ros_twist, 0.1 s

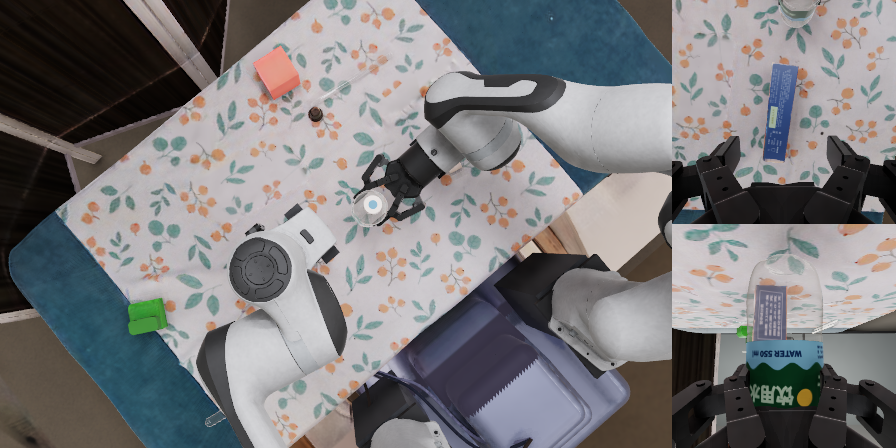R 441 -14 125, -2 94 -34, -100 -2 0, 47. L 461 163 294, 0 0 -100, -100 -2 0, 73. Camera 431 82 1247, 3 -2 -100, -63 -77 0

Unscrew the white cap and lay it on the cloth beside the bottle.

right_twist: {linear: {x: 0.005, y: 0.004, z: -0.006}, angular: {x: 0.00, y: 0.00, z: 0.00}}
right_gripper: {position: 0.007}
left_twist: {linear: {x: 0.002, y: -0.028, z: -0.009}, angular: {x: 0.00, y: 0.00, z: 0.00}}
left_gripper: {position: 0.073}
